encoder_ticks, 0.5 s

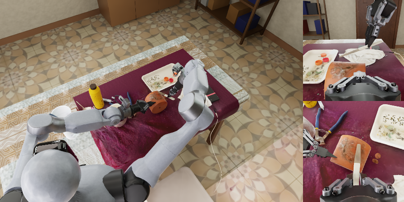R joints -104 -41 37 62 82 -21 -69, 537 -483 157, 21 32 -92, 66 -74 -11, 15. L joints 159 91 -103 -72 -89 1 -9, 536 -394 115, 36 -88 -32, -93 -38 0, 0. Camera -239 -227 1218, 58 -11 -81, -19 -98 0
869,1577,2464,2750,2981,1807,1260,15,3854,3089,873,1230,1035,2055,1942,0

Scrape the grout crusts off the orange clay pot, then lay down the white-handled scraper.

1047,1552,2392,2998,2866,1795,1430,0,3855,3090,875,1231,1033,2061,1941,0
